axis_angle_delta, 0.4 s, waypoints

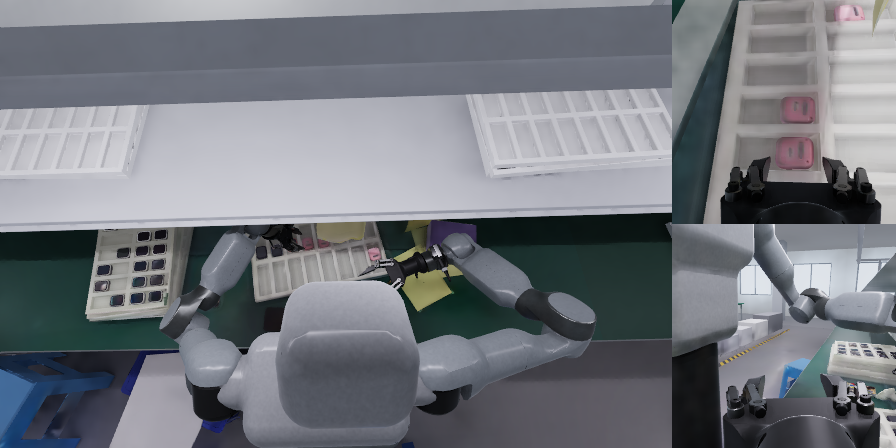R 258 -107 262, -33 94 -11, 94 34 6, 66. L 481 110 59, 9 -46 -88, -98 -19 0, 61. Camera 6 -33 1343, 39 1 -92, -2 -100 -2

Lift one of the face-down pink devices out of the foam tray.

right position: 2.3 6.6 2.2; rotation: 0.92 0.23 -0.31 24.0; gripper: 6.6
left position: 0.0 0.0 0.0; rotation: -0.74 0.05 0.67 0.1; gripper: 6.0
